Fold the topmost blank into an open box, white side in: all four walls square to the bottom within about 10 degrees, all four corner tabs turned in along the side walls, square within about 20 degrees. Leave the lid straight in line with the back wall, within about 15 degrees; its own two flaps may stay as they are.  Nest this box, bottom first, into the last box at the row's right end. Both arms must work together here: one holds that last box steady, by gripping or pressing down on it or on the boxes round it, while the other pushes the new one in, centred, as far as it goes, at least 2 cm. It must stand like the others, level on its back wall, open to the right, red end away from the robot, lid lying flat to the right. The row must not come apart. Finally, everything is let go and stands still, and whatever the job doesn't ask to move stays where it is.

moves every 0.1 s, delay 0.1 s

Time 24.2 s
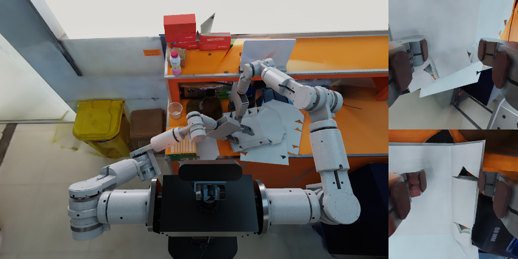C561 R554805438499600503482497598101e596660370 L568800403565574513573433514101e428753354

R501495498 Le502504496
R501495497
R500495497
R500496497
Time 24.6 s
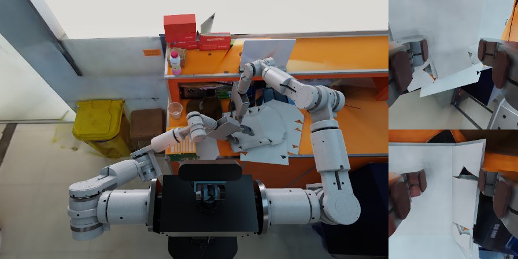C561 R555803437499600504482496598101e597658369 L568800402565575513573433514101e429754353

R500497497
R500498497
R501498497
R501498497
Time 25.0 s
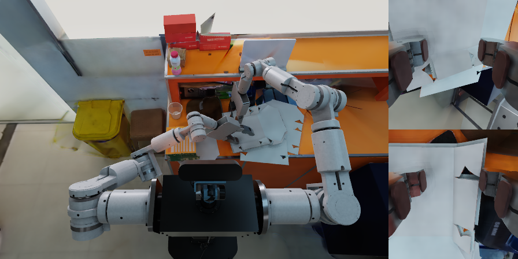C561 R555802436500600504482496598101e597656369 L568800402565575513573433514101e429754353

R500499497
R500500497
R500500497
R500499498
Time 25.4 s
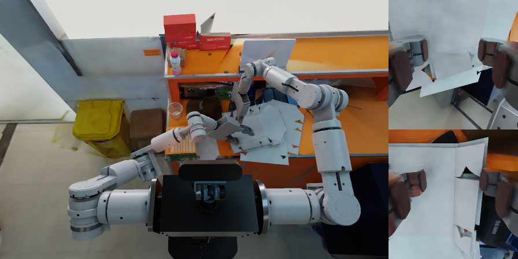C561 R555801435500600504482496598101e598655368 L568800402565575513573433514101e429754353

R501499498
R501499497
R500500497
R500500497
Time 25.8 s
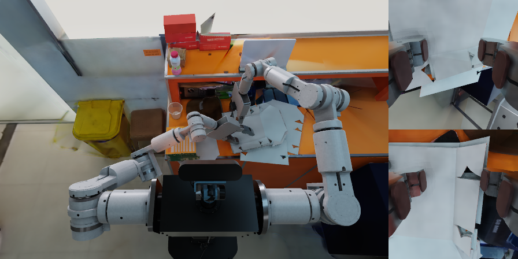C561 R556801435500600504482496598101e598654368 L568800402565575513573433514101e429754353

R500499497
R500499497
R501500497
R501500497
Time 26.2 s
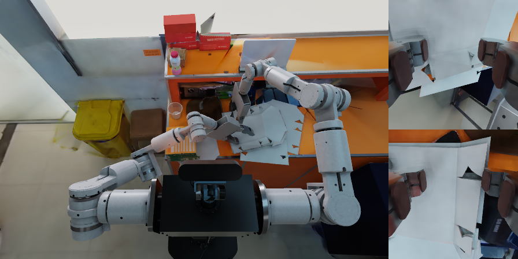C561 R556800434500600504482496598101e598653367 L568800402565575513573433514101e429754353

hold
hold
hold
hold
R499501503
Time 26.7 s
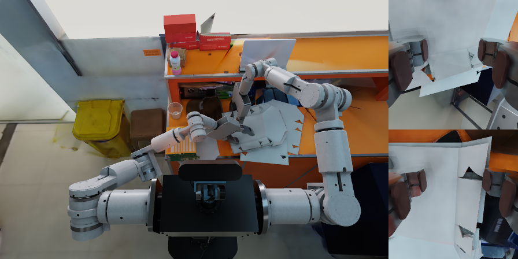C561 R556800434500600504482496598101e598653367 L568800402565575513573433514101e429754353

R498502505
R498504505
R499503503
R499502503
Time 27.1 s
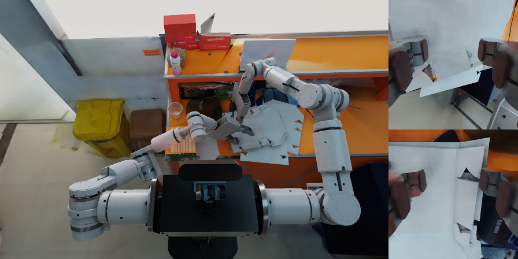C561 R556802435500600504483496598101e598656368 L568800402565575513573433514101e429754353

R499503504
R499503504
R499503503
R499502503
